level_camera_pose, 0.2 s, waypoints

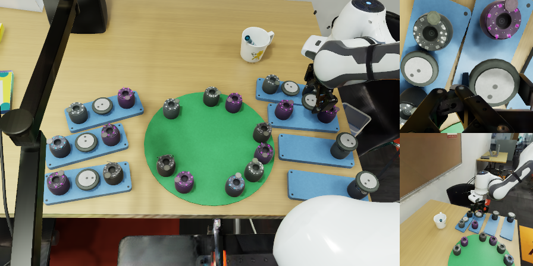R 399 788 626, 1 100 0, 22 0 -98, 61. Camera 877, 7 84 54, 100 -9 0
R600697407501600500522500402061

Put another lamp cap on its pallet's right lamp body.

R600696406500600500523499403021
